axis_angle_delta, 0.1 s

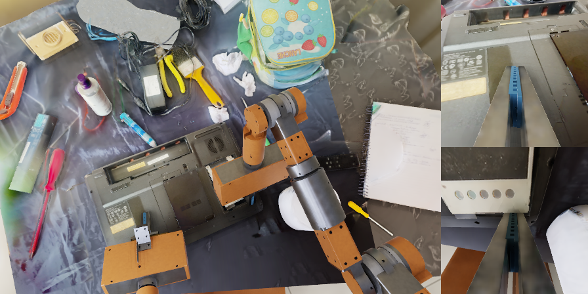R 423 -81 63, -32 -10 -94, 35 -94 -2, 0. L 385 162 55, 76 12 -64, 16 -99 0, 0. Camera 336 48 800, 28 -8 -96, -5 -100 7

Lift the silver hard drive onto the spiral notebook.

right position: 0.1 0.0 -0.4; rotation: -0.36 -0.82 -0.44 1.4
left position: -0.1 0.0 -0.2; rotation: -0.28 0.84 0.47 0.4
